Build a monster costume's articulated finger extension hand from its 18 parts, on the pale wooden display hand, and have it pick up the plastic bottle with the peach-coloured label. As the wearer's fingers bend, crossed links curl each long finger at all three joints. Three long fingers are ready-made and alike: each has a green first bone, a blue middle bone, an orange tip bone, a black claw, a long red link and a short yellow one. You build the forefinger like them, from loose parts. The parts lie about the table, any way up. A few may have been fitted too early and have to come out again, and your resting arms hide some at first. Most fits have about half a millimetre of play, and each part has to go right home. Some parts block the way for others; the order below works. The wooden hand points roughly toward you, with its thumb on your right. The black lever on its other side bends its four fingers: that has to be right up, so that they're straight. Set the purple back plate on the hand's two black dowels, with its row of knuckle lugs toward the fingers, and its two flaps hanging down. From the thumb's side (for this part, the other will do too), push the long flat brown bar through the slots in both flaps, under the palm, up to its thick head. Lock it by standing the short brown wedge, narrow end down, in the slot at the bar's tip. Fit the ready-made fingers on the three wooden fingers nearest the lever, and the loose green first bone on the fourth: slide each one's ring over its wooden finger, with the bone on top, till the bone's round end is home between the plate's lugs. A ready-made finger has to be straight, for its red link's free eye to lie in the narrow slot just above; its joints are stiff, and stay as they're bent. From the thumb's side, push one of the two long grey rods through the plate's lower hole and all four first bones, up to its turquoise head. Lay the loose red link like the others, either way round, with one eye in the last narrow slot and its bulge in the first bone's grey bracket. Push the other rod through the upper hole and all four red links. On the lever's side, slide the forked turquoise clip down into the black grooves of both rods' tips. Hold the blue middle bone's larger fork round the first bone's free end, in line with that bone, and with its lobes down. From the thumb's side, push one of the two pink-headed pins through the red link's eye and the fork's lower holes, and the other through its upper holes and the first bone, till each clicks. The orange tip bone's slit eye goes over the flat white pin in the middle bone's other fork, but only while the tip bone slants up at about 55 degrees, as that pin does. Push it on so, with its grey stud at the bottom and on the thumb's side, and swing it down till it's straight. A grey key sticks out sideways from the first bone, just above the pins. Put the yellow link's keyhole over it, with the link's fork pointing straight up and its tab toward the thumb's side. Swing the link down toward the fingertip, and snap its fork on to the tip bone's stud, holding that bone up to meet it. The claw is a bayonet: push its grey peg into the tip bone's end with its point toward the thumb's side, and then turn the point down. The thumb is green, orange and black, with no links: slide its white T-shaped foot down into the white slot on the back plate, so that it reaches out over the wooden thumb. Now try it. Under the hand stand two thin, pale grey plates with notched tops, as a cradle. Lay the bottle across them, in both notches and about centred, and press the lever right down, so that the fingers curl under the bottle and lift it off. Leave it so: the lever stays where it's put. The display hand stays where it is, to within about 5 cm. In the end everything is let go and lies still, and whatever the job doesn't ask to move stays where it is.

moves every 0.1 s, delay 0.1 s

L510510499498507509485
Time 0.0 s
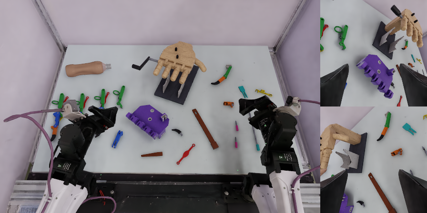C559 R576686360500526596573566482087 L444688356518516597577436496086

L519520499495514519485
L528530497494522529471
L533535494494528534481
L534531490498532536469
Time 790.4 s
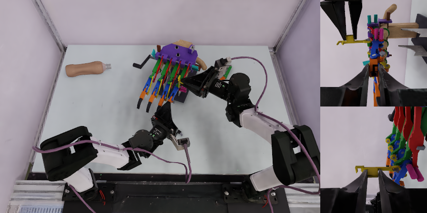C559 R514672379415497552504599513017 L503689361564490577505600508014

R500500493518502493490
R500500492519502494490
R500500492519503494490
R500500493519503494490
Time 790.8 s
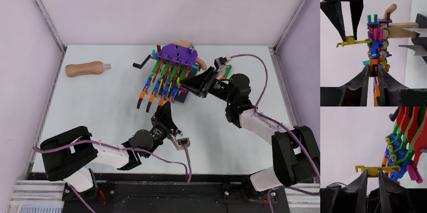C559 R513672378414495551510596526017 L503689361564490577505600508013

R500501493519503494490
R500501493519503494490
R500501493519503494490
R501501494515503496490
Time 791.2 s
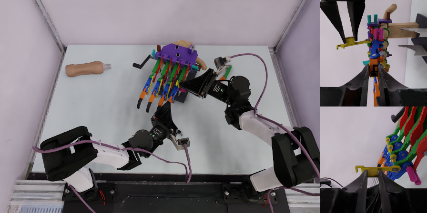C559 R512672376413493550515591539017 L503689361564490577505600508013

R502500496510503497490
R502500497507503499490
R502500498505503500490
R502500498505503500490
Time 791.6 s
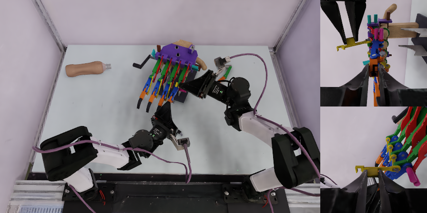C559 R512672376413492549518587545017 L503689361564490577505600508013

R502500498504503500490
R502499498504503500490
R502499498504503500490
R502501496510503497490
R502502493515503495490
R501503492521503493490
R501504491523503492490
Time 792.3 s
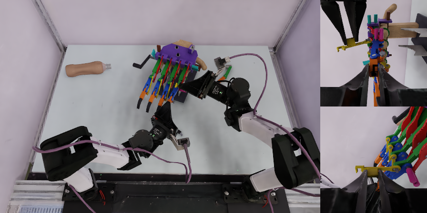C559 R512673375413492548520584551017 L503689361564490577505600508013

R501504491524502491490
R501505491524502491490
R501505492524503491490
R501506492525502491490
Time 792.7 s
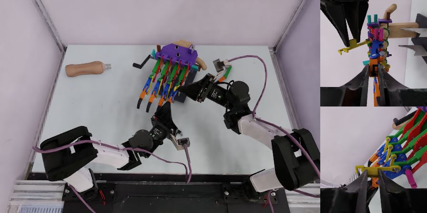C559 R511674373412490546526571565017 L503689361564490577505600508013

R501506492525502491490
R501506493525502491490
R502505494519502493490
R503503496513502496490
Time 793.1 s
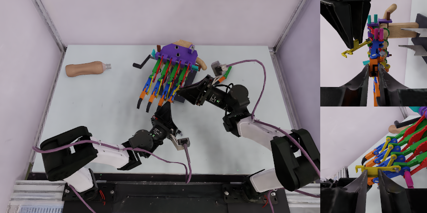C559 R510675371411488544531554578017 L503689361564490577505600508014

R503502497509502498490
R503501497506503499490
R504501498505503499490
R504501498504503500490
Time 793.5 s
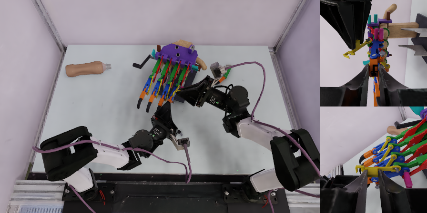C559 R510676370410488543532549581017 L503689361564490577505600508013

R504501498504502500490
R504501498504503500490
R505503495510503497490 L501500500499500500490
R506505493515503495490 L501499500498500501490
R506507492520503493490 L501499500496500501490
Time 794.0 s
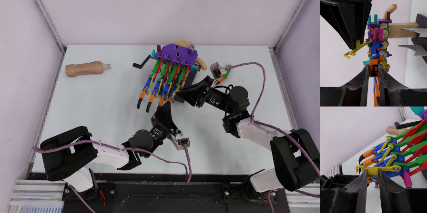C559 R510676370410488543533546583017 L503689361564490577505600508014

R506507492522502492490 L501499500495500502490
R506508492523502491490 L501499501495499501490
R506509492523502491490 L501500501495499502490
R506510493524502490490 L501501502495499502490
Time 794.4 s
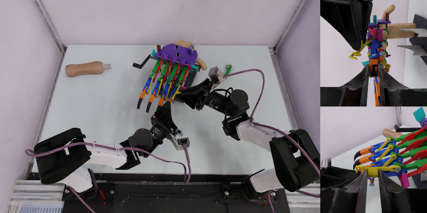C559 R510677369410487541536527589017 L503688361565494576504600505014

R506510493524502490490 L501501502494499502490
R506510493524501490490 L501501502494498502490
R506511494524501491490 L501502502494498502490
R506509494518501493490 L501503502495498502490
